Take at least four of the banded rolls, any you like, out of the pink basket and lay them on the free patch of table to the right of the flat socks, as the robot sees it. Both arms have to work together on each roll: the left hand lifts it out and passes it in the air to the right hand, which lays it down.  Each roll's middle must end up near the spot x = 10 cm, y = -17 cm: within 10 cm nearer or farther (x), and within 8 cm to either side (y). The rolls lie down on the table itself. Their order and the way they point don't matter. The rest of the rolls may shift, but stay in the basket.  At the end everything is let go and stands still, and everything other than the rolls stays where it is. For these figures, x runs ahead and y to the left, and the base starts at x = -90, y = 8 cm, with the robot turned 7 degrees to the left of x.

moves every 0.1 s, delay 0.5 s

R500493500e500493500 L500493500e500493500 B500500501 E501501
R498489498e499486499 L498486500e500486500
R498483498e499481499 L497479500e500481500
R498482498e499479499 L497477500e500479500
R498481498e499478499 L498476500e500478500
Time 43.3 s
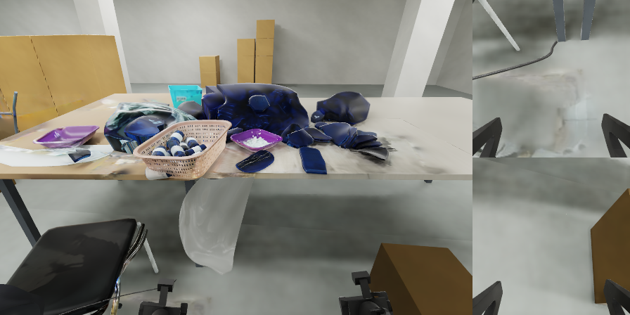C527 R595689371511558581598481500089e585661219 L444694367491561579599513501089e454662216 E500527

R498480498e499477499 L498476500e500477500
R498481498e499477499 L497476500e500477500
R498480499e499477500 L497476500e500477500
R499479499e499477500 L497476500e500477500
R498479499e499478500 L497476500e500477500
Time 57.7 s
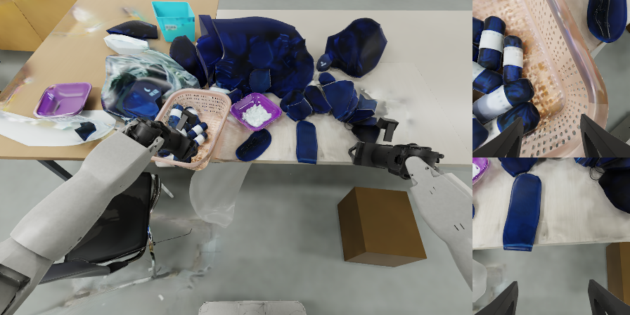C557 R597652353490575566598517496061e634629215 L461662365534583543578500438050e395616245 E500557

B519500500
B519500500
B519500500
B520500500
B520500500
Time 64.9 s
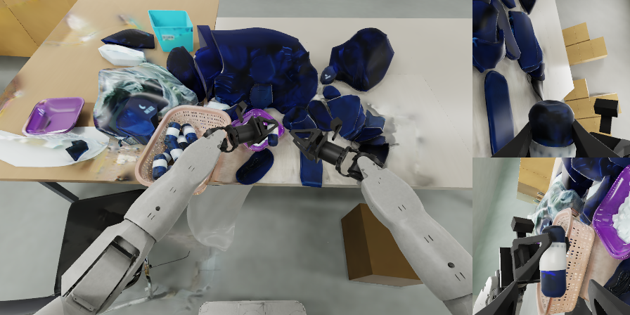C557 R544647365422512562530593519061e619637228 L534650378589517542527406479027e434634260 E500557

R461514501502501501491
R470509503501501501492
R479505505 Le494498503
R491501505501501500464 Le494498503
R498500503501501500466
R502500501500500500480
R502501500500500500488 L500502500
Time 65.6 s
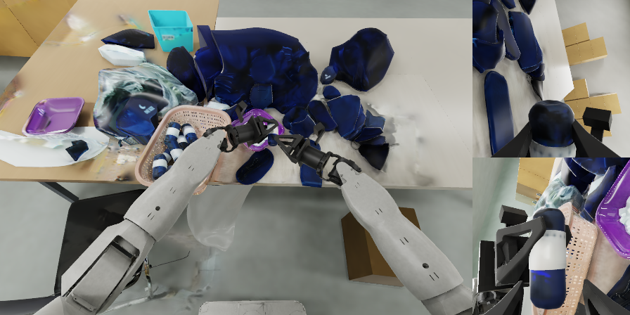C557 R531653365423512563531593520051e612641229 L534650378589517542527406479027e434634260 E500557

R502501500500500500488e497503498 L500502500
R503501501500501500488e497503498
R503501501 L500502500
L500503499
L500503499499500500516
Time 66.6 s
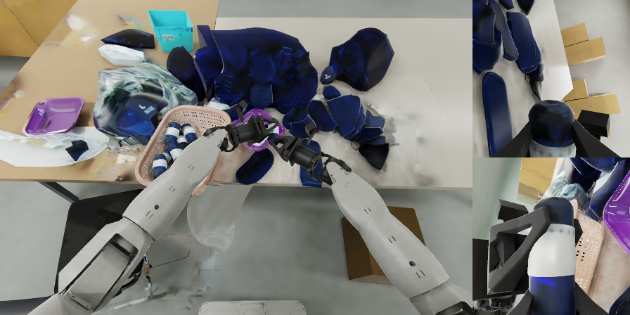C557 R527652366423511563531593522028e607642230 L534649378589516542527406479028e433633261 E500557

hold
R513499498500500499490 L489497500
R527496497499500498490 L476494500500499501500
R542504500497501490490 L459499504499495508500
R554513507496503482490 L450503507498492514500
R553518508496503478490 L453508506497491517507
R549516510496503477490e522489505 L458509506497490517507
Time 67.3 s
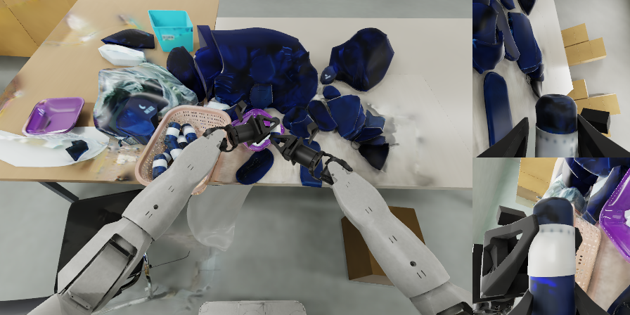C557 R528652367425511565532593521028e608642230 L533649378589516542527406479040e432633260 E500557

R547514511496503478490e518490507 L460508507498489517508
R547514511496503479490 L461507506498490517505
R546516509496502478490 L461507506497490518506
R550517511496503477490 L460507507497490518500
R551517512496504477490 L458506509498489518506
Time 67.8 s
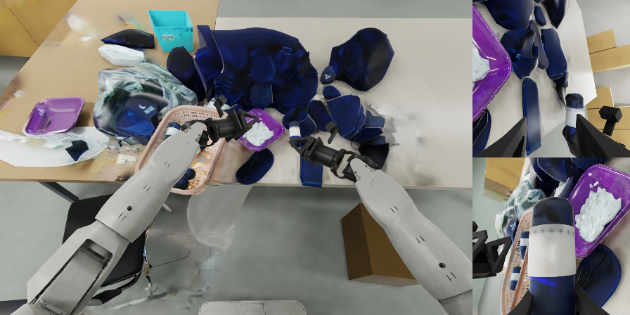C557 R548659368432533565553584513028e619637229 L513649382579535551547413486044e422630258 E500557

R550516512496504477490 L459505510498489518500
R549516511496503478490 L459507510498490518505
R550516512495503478490e516484518 L459509509498490518500
R552515512495504477490e515483519 L456517509498490519500e501501502
R553512514496504477490 L456524508498490518500e504503502
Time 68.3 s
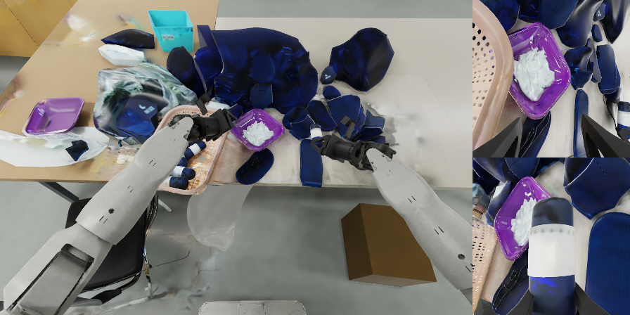C557 R571667372454560565581559504028e627631233 L494654385553560560574432502053e415627256 E500557

R547508514497503481490 L459528507497490516500
R539509511497503484490 L466530504497492514500
R526506507498502489490 L478521504498495510500
R515504504499501493490e509490509 L485513504499496506500
R509501503500500496490e510489508 L493504504500498503500
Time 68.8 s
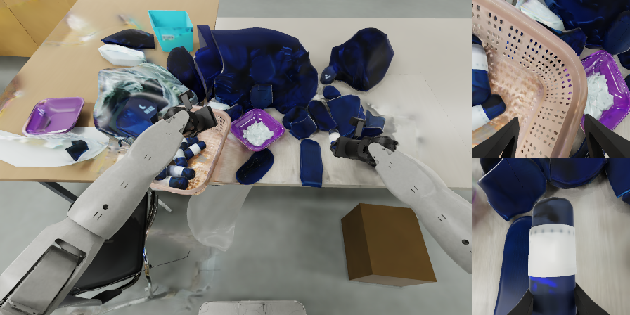C557 R593678376485579560597523495028e633625240 L472658390519574565590460519058e412625258 E500557

R511497505501501497490 L498500502
R513494507501502498490
R508496505
R504498503 L501502500
R503498502
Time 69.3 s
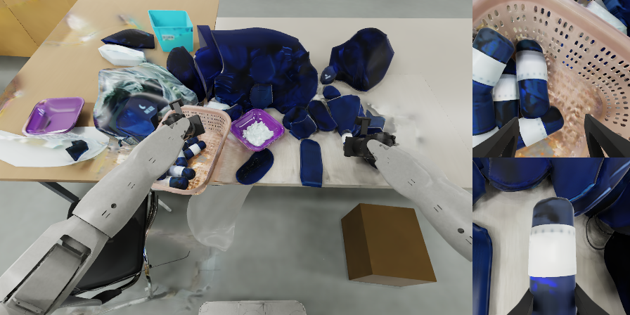C557 R605683378503583556600502492028e635622245 L458670391498578562593478530058e413625259 E500557

R503499502
R503499502
R502499501
hold
hold
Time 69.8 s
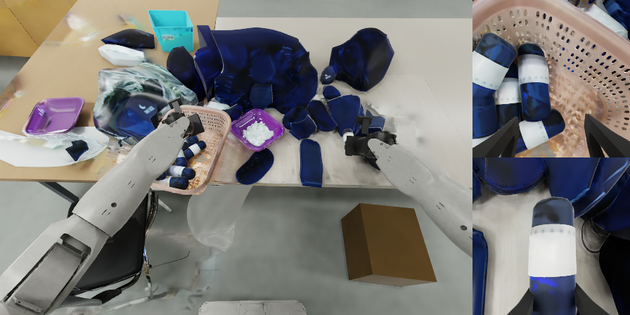C557 R607682379504582556600501491028e636620246 L457669392497578562593479531058e413625260 E500557

hold
hold
hold
R502512500 L498510504497498502500
R504522501 L496519508494497504500
R506531501 L495531515490496507500
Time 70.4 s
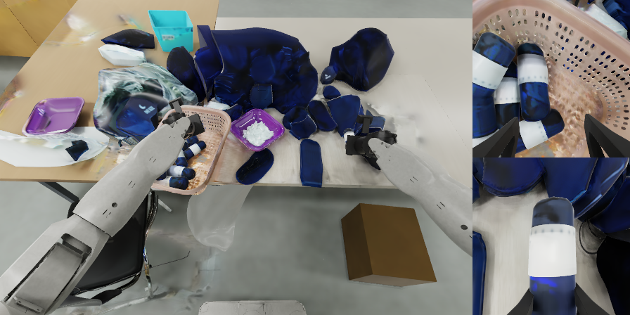C557 R608682379505582556600501490028e636620246 L458669392497578562593479531058e414625260 E500557

R503534500499501500490 L494537519487495509500
R497527500 L496538519489496507500
R495519501 L500534518493497504500
R495513501e498500505 L500529511497499502500e527501514
R497510502e499499505 L498526506e520504506
R498505502500500500514 L500526500
R502502502500500500514 L501524499
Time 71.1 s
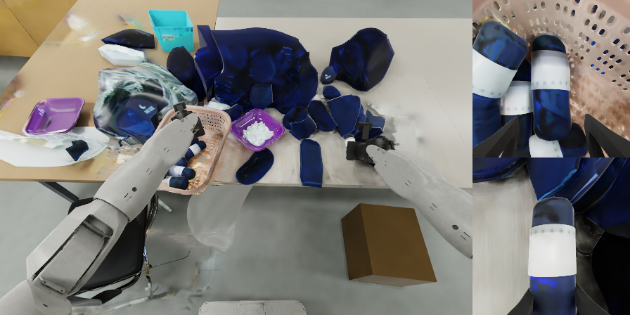C557 R612693379507583555599499489028e634621247 L454683396484586549592495539058e423624268 E500557

R500501502500500500511 L501515499499499499469
L500506499499499500469
R498503499 L500502500500500499481
R498503499 L500503499500500499486
R498503499 L500502500500500500486
